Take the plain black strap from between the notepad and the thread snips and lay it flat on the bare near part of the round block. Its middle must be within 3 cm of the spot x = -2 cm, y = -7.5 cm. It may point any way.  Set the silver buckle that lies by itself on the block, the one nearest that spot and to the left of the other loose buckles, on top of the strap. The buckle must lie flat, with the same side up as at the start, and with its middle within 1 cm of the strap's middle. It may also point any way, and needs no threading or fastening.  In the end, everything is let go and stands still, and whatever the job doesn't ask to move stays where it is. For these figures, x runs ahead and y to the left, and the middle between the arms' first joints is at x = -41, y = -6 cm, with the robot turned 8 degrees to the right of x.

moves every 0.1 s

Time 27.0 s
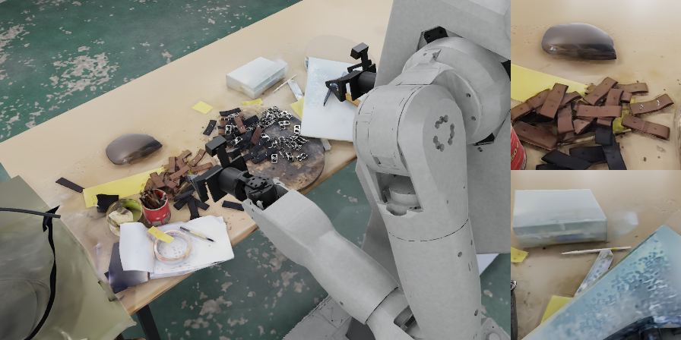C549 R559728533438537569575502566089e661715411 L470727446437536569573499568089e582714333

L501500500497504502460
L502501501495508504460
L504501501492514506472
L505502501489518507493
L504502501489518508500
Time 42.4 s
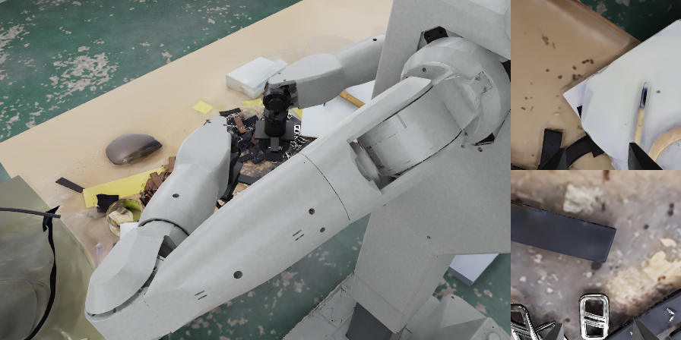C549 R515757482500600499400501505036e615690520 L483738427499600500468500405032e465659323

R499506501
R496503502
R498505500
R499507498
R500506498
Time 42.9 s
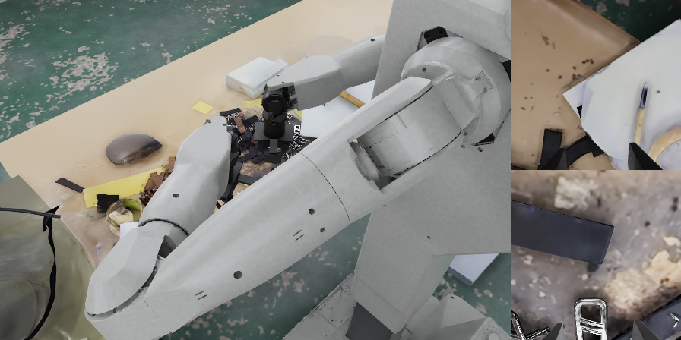C549 R514759484500600500400500506036e615689520 L483738427499600500468500405032e465659323

R500503497
R500502497e497498501
R500501497e497498502
R500501497
hold
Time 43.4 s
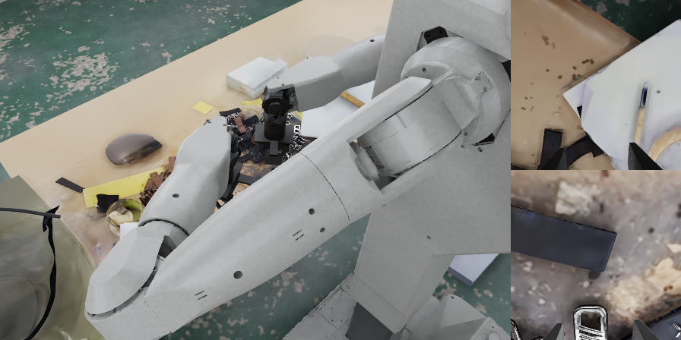C549 R514760483500600500400500505036e614689520 L483738427499600500468500405032e465659323

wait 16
R501501500
R502503501
R503505501
R503506500
R502504501500500500474
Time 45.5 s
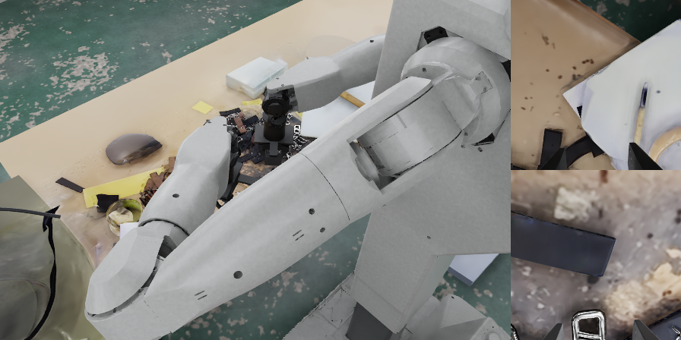C549 R513760482499600500400499505030e614689520 L483738427499600500468500405032e465659323

R502504501500500500474
R505504500500500498486
R503503500
R502503500
R502503500
R502495499
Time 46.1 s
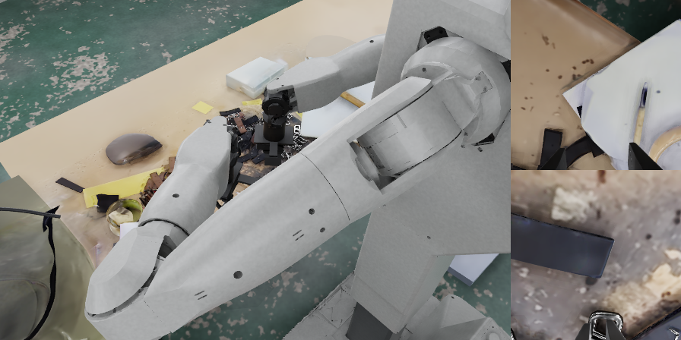C549 R514761482500600500400500505008e614689520 L483738427499600500468500405032e465659323

R503487498
R505479490
R504474484
R502477478
R503482475e493493505
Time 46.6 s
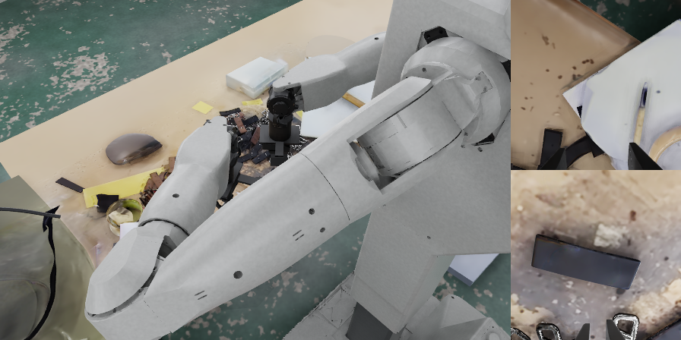C549 R518754475502600499400502506008e615688521 L483738427499600500468500405032e465659323

R503493477e493494503
R500498483
R495501493
R496504498
R496505500
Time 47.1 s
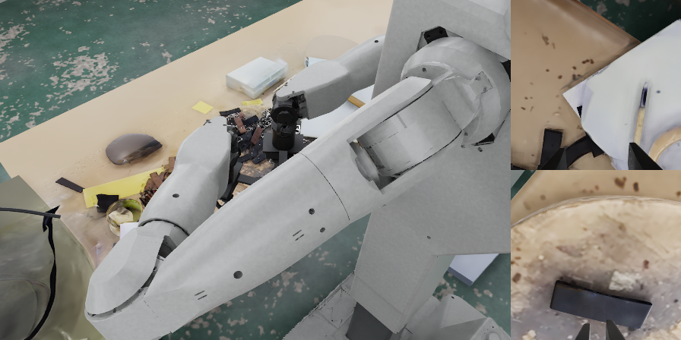C549 R520756470502600499400502505008e613688521 L483738427499600500468500405032e465659323

R497505499
R497501498
R496499499
R496498500e497496503
R496497500e497495503
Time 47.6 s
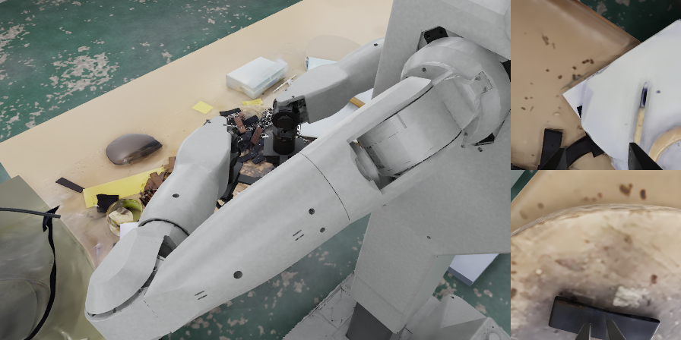C549 R521759469502600499400502505008e614689520 L483738427499600500468500405032e465659323

R497495500
R494493502
R494493502
R496496501
R498498500
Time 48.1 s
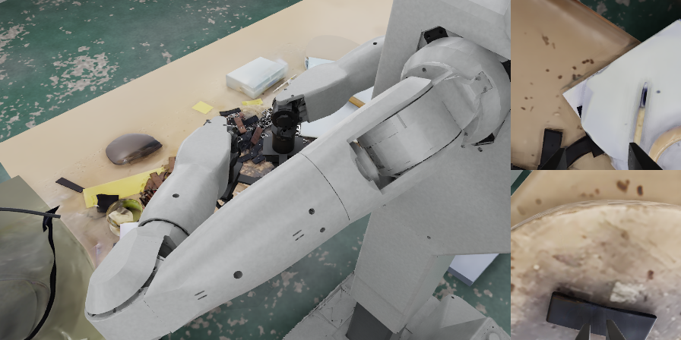C549 R520758470501600500400501505008e613688521 L483738427499600500468500405032e465659323

hold
hold
hold
R499491502500500500536
R499482504500500500536
R495476520500500501523
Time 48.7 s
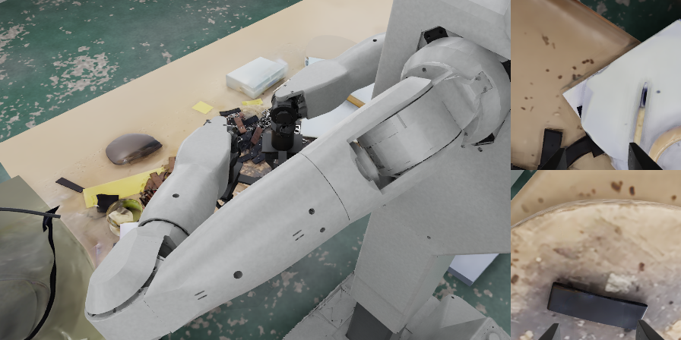C549 R518753470501600499400501504042e612686522 L483738427499600500468500405032e465659323

R491476535500500501505
R492486544
R493495542
R497504523e500490507
R501511507e499495503
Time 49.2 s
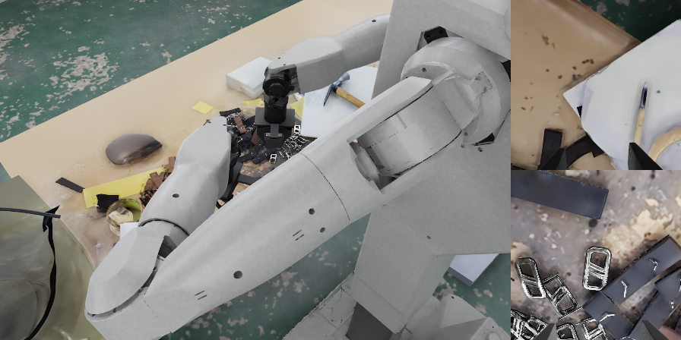C549 R514749486500600500400500505044e613680527 L483738427499600500468500405032e465659323

R503511500
R501508499
R501506498
R502506498
R502504499
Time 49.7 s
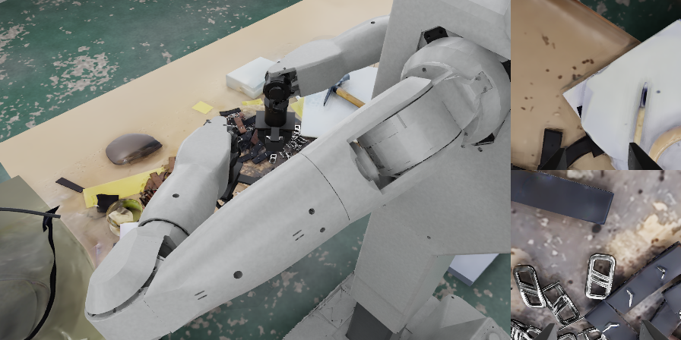C549 R514751486500600500400500505044e613680527 L483738427499600500468500405032e465659323

R501503499
R501503499
R501503499
R501502499
hold
hold
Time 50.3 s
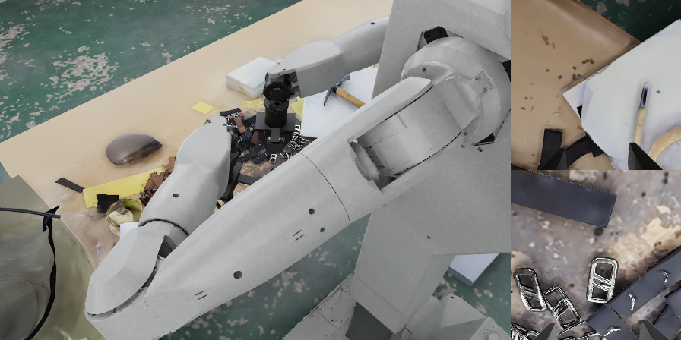C549 R515751486500600500400500505044e613681527 L483738427499600500468500405032e465659323

hold
R499502496500504500486
R498503491500509500486
R497506488500511500493
R497507487500510500500
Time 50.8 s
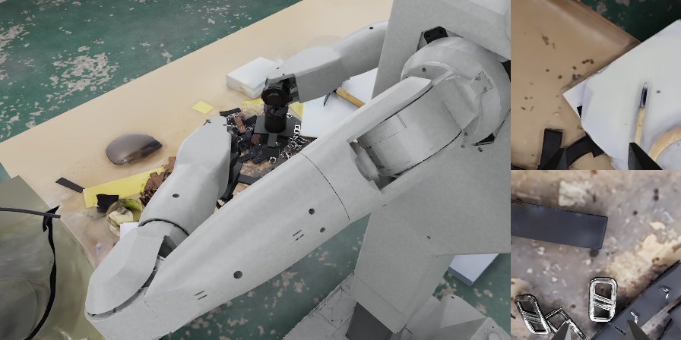C549 R514753482501600499401501516029e613683525 L483738427499600500468500405032e465659323

R498509492500506500500
R499510498
R499509502
R500507502
R500504501
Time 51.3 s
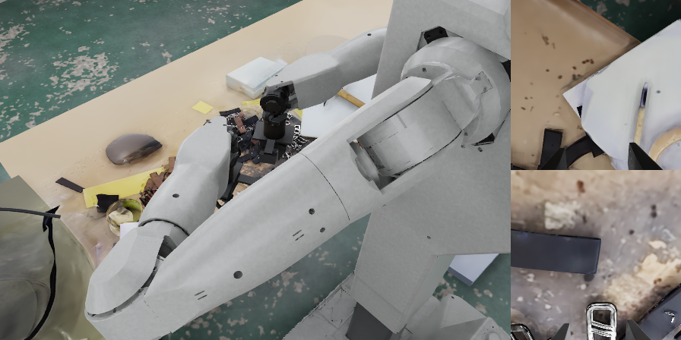C549 R514757481501600499402501520029e612685523 L483738427499600500468500405032e465659323

R499503500
hold
hold
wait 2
R500501501
R501503502
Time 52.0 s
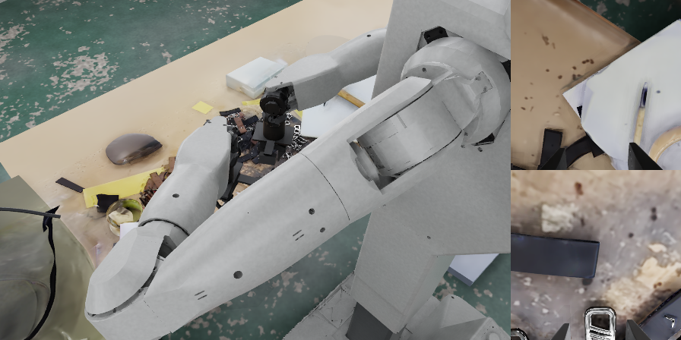C549 R514758481500600499402501520029e612686523 L483738427499600500468500405032e465659323

R501504502
R501505501
R500505501
R500505501
R500503500
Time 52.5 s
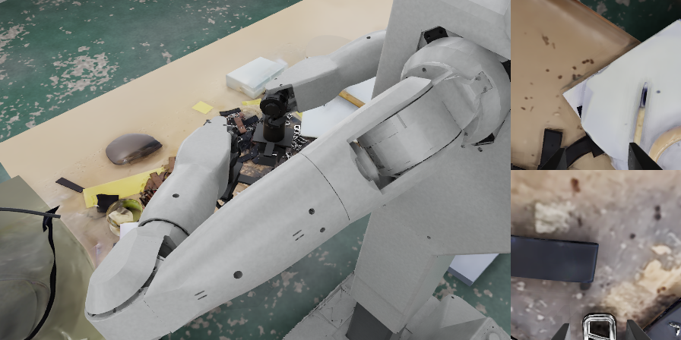C549 R514760482500600500402500520029e612686522 L483738427499600500468500405032e465659323

hold
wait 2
R500501500
R500503501
R501504501
R501505501
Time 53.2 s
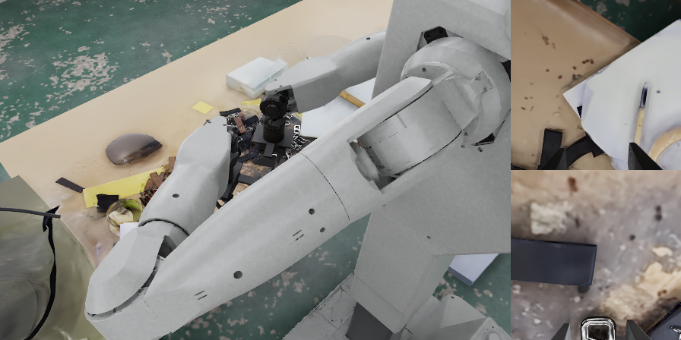C549 R514761482500600500402500520029e612687522 L483738427499600500468500405032e465659323

R501503500500500500481
R501502501500500500481
R499502501500500501490
R498502501500500501494
R498502501500500501494
R498502501500500501494
R499494500500500501504
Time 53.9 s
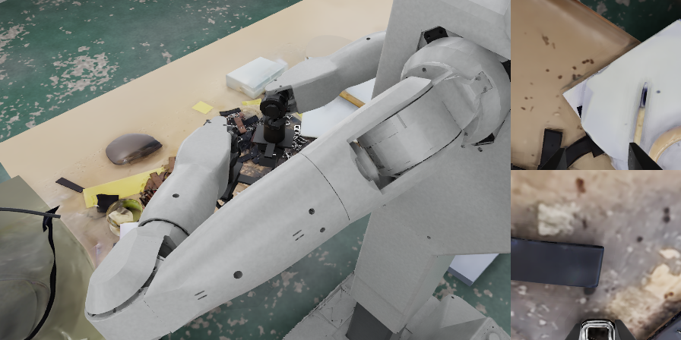C549 R514761482501600499402501520017e612687522 L483738427499600500468500405032e465659323

R500487498
R503479491
R507475484
R508479479
R510487475e501504496
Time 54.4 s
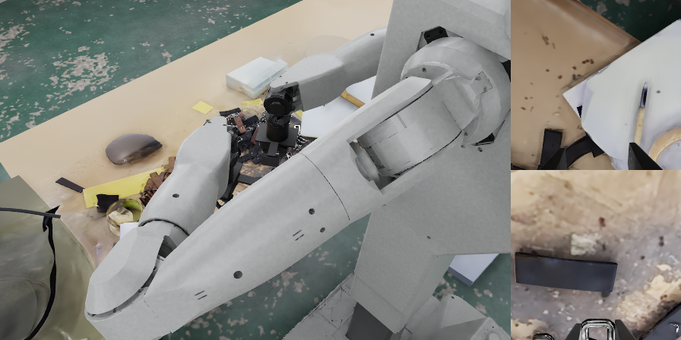C549 R515754476500600499402500520017e612685523 L483738427499600500468500405032e465659323

R510497477e501508493
R510506480
R505509488
R502510496
R500508500
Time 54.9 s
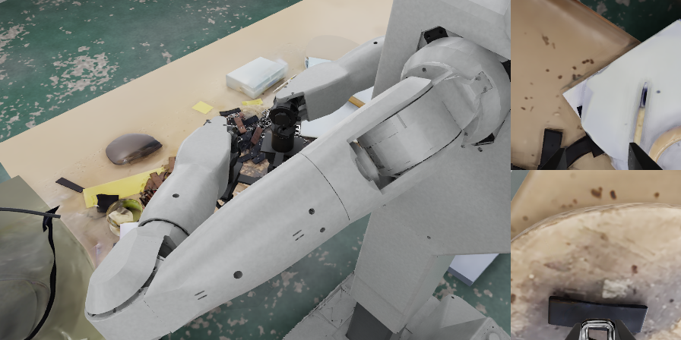C549 R519756468500600499402500520017e613689520 L483738427499600500468500405032e465659323

R501506501
R501504499
R501502499e502507494
Re502506495
R502501498
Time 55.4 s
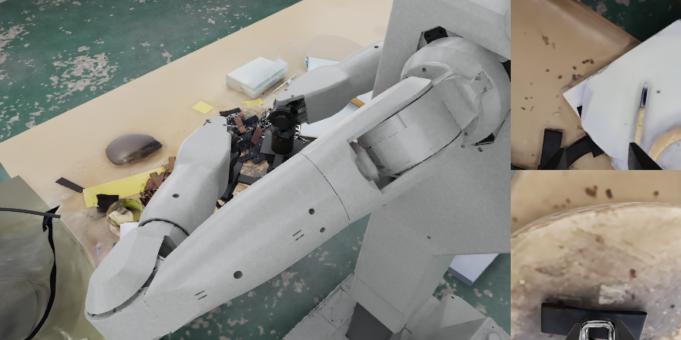C549 R518758469499600500402499520017e614691519 L483738427499600500468500405032e465659323

R502500499
hold
hold
hold
hold
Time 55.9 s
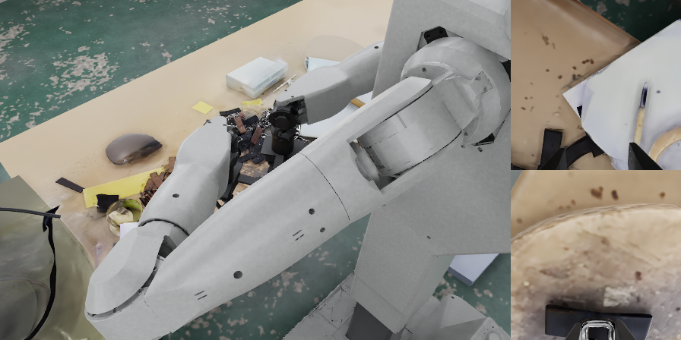C549 R519758469500600499402500520017e614691519 L483738427499600500468500405032e465659323

hold
R500501498
R501502497
R501503497
R500504498
R501504498
R501503498
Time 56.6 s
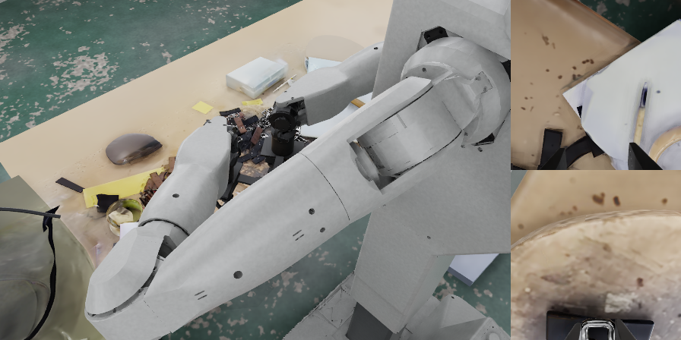C549 R519759468500600499402501520017e614691518 L483738427499600500468500405032e465659323

R500502499
Re502504496
Re502504496
hold
hold
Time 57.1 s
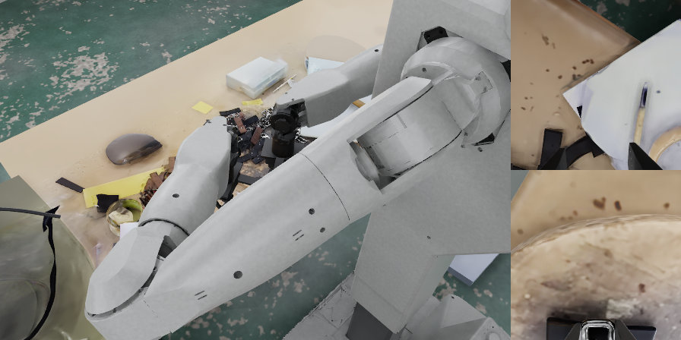C549 R519759467500600499402500520017e615692517 L483738427499600500468500405032e465659323

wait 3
R500501501
R500501501501500500514
R500501500501500500514
R500500499500500500510
hold
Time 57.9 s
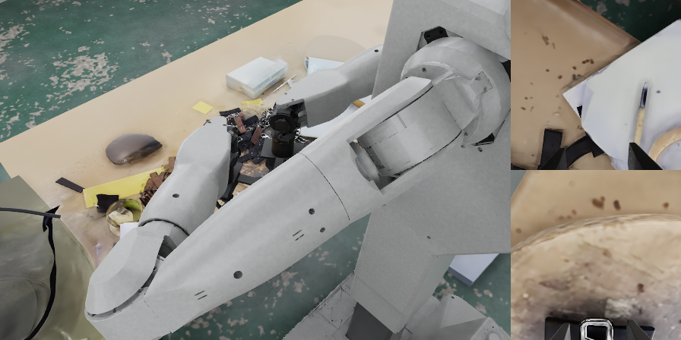C549 R519759468500600500402500520029e614692517 L483738427499600500468500405032e465659323

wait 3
R500496500
R500491501
R500477501500500500521
R499463501500500500521
R497461504501500501512
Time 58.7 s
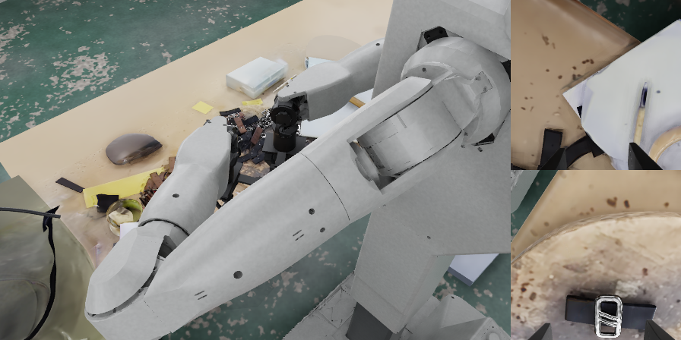C549 R520753466502600499402502519048e613690519 L483738427499600500468500405032e465659323

R495466505
R498482503
R500494502
hold
R502501501
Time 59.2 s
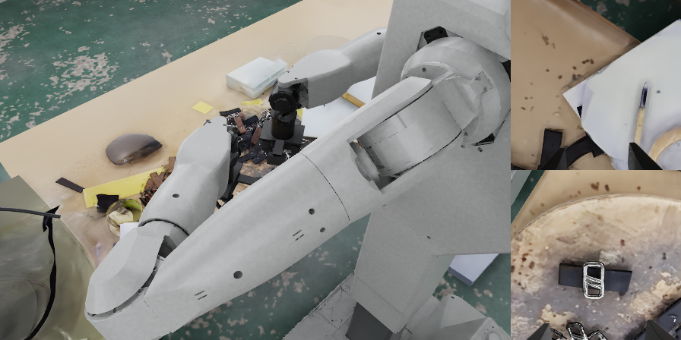C549 R518743468500600500402500519050e612686522 L483738427499600500468500405032e465659323

hold
hold
hold
hold
hold
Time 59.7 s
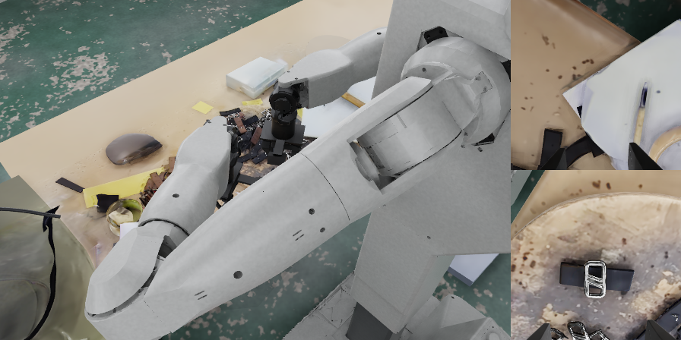C549 R519743468500600500402500519050e612686522 L483738427499600500468500405032e465659323

hold
hold
hold
hold
hold
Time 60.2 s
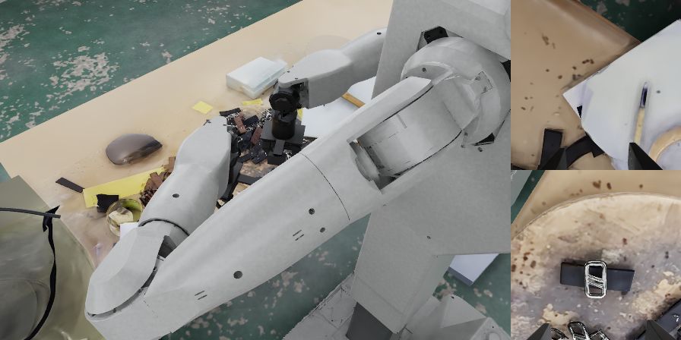C549 R519743468500600500402500519050e612686522 L483738427499600500468500405032e465659323

hold
hold
hold
hold
hold
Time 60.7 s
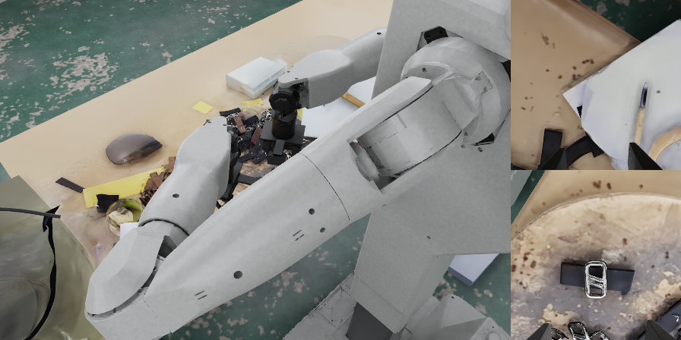C549 R519743468500600500402500519050e612686522 L483738427499600500468500405032e465659323

done
